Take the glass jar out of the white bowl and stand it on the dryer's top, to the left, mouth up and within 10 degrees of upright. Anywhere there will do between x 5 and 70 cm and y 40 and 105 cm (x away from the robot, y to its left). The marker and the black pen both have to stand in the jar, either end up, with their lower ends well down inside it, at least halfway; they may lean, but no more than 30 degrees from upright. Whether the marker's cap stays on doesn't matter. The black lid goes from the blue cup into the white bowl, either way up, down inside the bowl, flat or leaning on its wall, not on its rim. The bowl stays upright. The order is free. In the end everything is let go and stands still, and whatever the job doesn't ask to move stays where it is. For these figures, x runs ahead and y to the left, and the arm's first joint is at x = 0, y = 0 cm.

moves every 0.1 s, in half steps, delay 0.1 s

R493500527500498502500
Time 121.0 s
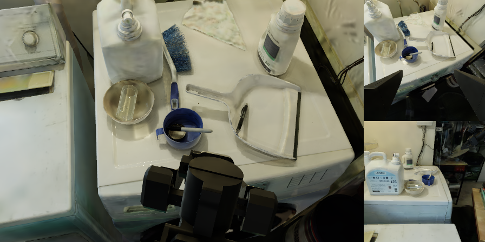C559 R512627298517566573597501476086

R487500555497496504500
R473508587495494503500
R464514606495492505500
R455524614495492505493
R449530613495492505493
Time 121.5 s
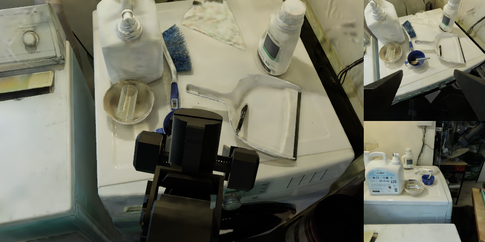C559 R506629316512569571598503481084

R441540610495492505500
R438546605493494505500
R433554596493494503495
R428558591495494503495
R425566583495494503500
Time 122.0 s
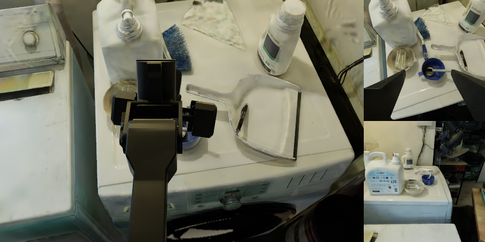C559 R490641342504573568599506487073

R424570579495494503500
R421574570496494501500
R421576562496494501500
R429568547496494501495
R439560537496496501495
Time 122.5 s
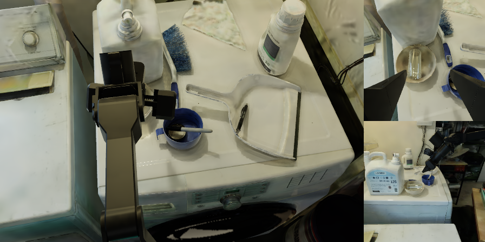C559 R471660359499576565599508492073

R457544525
R469534517498498500500
R485516508
R496504501
hold
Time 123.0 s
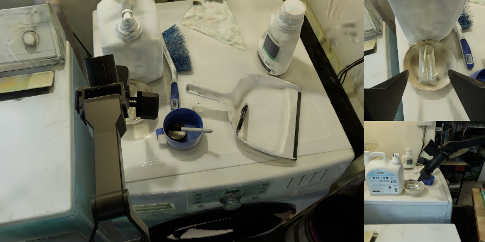C559 R462669364498578563600508494067

hold
hold
R500516514502500500496
R498534526504502501500
R496548534504502501491
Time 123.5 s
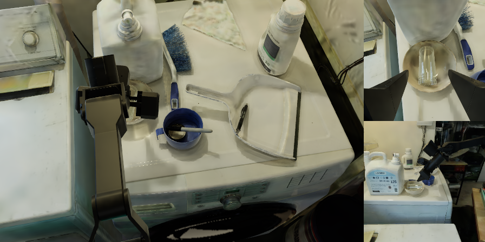C559 R462671365498577564600508494064

R496552536504502499500
R497540530504500499495
R498532522
R499526518
R499522516
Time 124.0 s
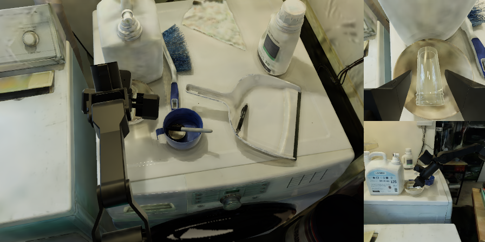C559 R462681372498575566599508493055

R500522514
R500520512
R499512508502500500478
R500504502502500500478
R500500500500500500490
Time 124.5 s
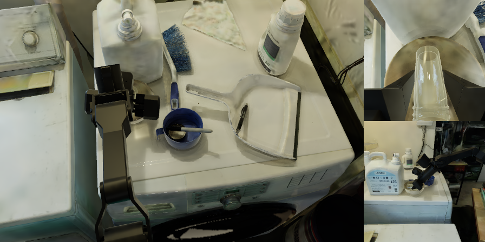C559 R462686375499575566599508493042

R500500500500500500494
R500498500500500500494
R500500500500500500494
R500500500500500500504
hold
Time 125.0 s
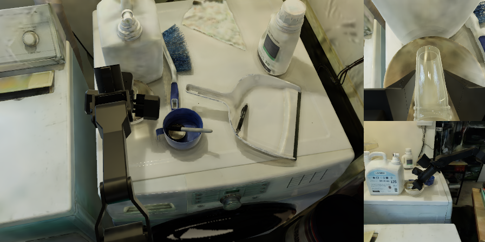C559 R462686375499575566599508493040

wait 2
R501474492
R503448484
R496420475503504507500
R489408470504506513500
R452438460495522540500
R421472452489536565500
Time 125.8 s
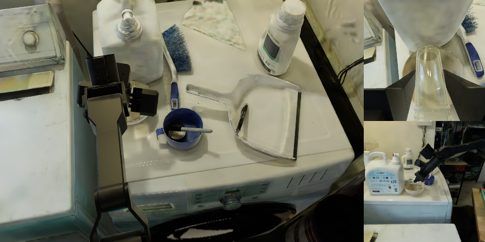C559 R460671370496574567598515489040

R404502445481544578500
R402512443477544577500
R408512442471548574500
R411510439468548572500
R412512433462548569500
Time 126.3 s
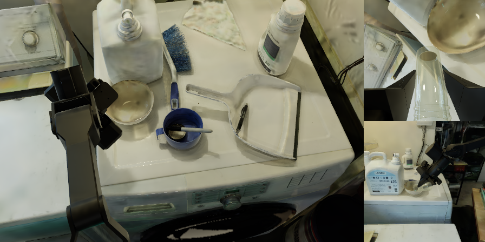C559 R437671356476577559560559446040

R414512429458548568500
R421510426455548565500
R423510424451550563500
R426510419448550558500
R431512416444550554500
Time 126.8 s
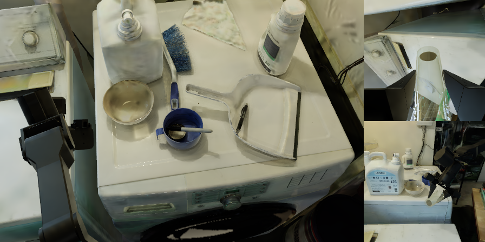C559 R417672339457579544495547412040

R436528418443548549500
R444544422444546543500
R463570443459532530500
R479588466475518518500
R492592487491506507500
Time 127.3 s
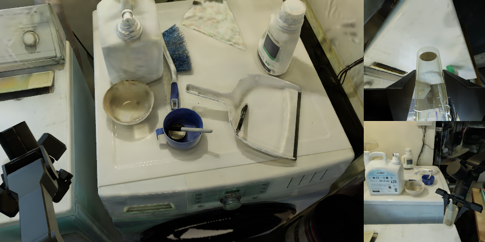C559 R404683322445578530452500412040

R498590498
R498566502
R500548502
R500522500
R500506500
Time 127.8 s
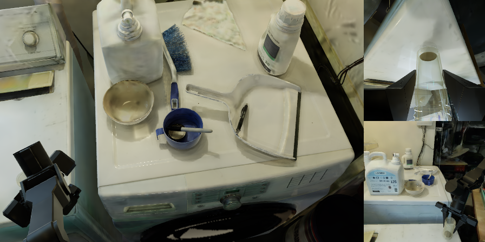C559 R404700321445578529450497413040

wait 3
R500502500
R500504502
R500508502
R500510500
R500510498
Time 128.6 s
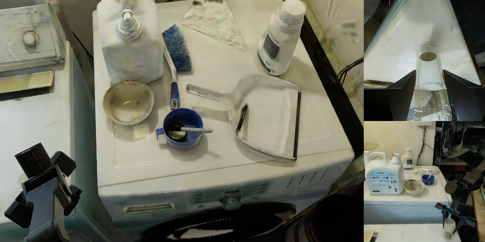C559 R404702321444578529450497413040

R500512498
R500512500
R500510500
R500510500
R500510500
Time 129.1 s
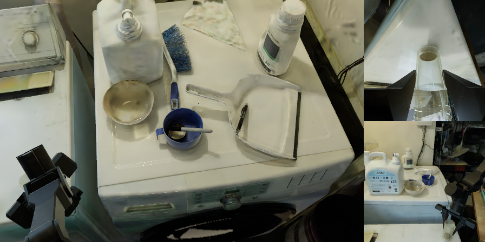C559 R404703321444578530450497413040

R500512500
R502516498
R500500500500500500500
R500500500
hold
